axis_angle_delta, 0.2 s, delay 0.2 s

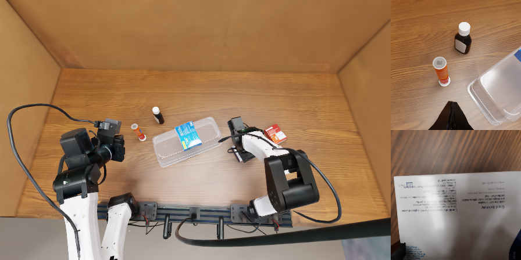R 272 -232 29, 16 -30 -94, -89 -45 -1, 70. L 228 254 259, 72 -14 -68, -19 -98 0, 0. Camera -8 -21 874, 41 3 -91, 3 -100 -2

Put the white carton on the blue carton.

right position: 0.4 0.1 0.6; rotation: 0.55 -0.83 0.00 1.0; gripper: 6.4
left position: 0.0 0.0 0.0
